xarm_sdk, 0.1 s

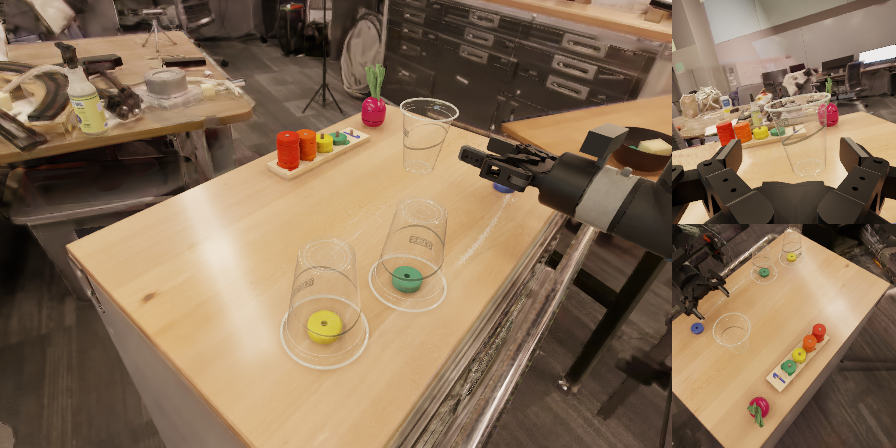R 520 -108 84, 100 -7 0, -6 -98 -17, 85. Camera 332 437 349, 51 -60 -61, -75 -66 4
arm.set_servo_cartesian([519.9, -108.1, 84.3, -89.7, -80.0, -94.1])
arm.set_gripper_position(849)

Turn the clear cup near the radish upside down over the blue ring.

arm.set_servo_cartesian([536.3, -122.9, 69.2, -112.9, -89.5, -71.4])
arm.set_gripper_position(850)
